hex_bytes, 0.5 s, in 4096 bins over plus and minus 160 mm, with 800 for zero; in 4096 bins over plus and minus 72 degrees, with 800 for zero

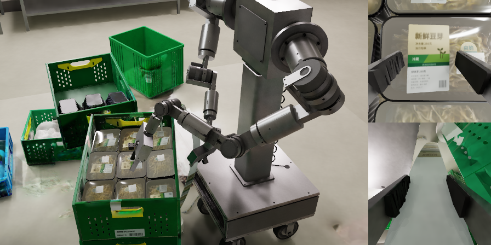R 58 1433 1714, -34 88 33, -75 -4 -67, 47. L -222 1157 1380, -44 90 -5, -9 1 100, 68. Camera 1905, 0 56 83, 100 0 0

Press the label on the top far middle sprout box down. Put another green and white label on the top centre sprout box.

8008008008008008008D28C57FE7658008008004B0
